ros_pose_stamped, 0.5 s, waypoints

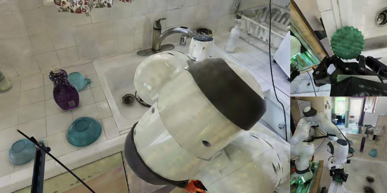R 326 -141 8, -6 -5 -100, 91 -41 -3, 68. Camera -20 378 659, 58 -41 -71, -58 -81 0
pose: {position: {x: 0.3261, y: -0.1413, z: 0.0078}, orientation: {x: 0.839, y: 0.543, z: -0.040, w: 0.006}}
gripper: {position: 0.0681}

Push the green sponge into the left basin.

pose: {position: {x: 0.3888, y: -0.0877, z: 0.0178}, orientation: {x: 0.857, y: 0.514, z: -0.029, w: 0.023}}
gripper: {position: 0.0677}
